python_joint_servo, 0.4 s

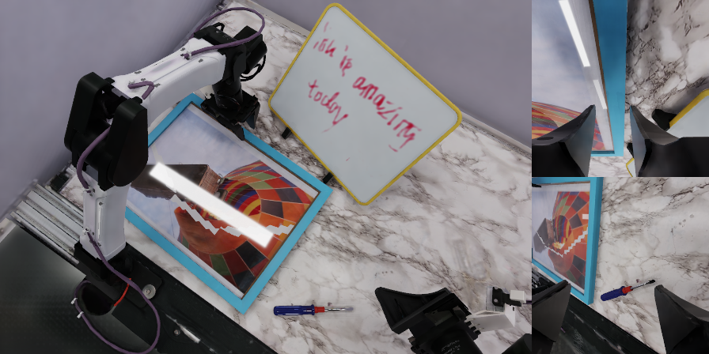R joints 2 58 43 -32 -34 25, 246 -188 159, 55 58 -61, 5 -75 -66, 88. L joints -2 124 101 -68 1 -88, 412 255 49, -1 -1 -100, 100 -7 -1, 35. Camera 129 15 771, 28 17 -95, 55 -83 1
right.servo_j([0.040, 1.004, 0.748, -0.565, -0.593, 0.434])
right.gripper.move(0.088)
left.servo_j([-0.031, 2.163, 1.763, -1.181, 0.021, -1.538])
left.gripper.move(0.035)

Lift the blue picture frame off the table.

left.servo_j([-0.035, 2.171, 1.722, -1.131, 0.021, -1.538])
